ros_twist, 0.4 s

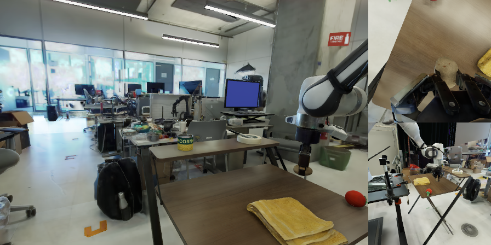R 660 -143 84, -1 1 -100, -51 86 1, 30. Camera 264 527 367, 90 -40 -18, -40 -92 4

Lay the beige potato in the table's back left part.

twist: {linear: {x: 0.042, y: 0.272, z: -0.002}, angular: {x: 0.05, y: -0.09, z: -0.04}}
gripper: {position: 0.000}
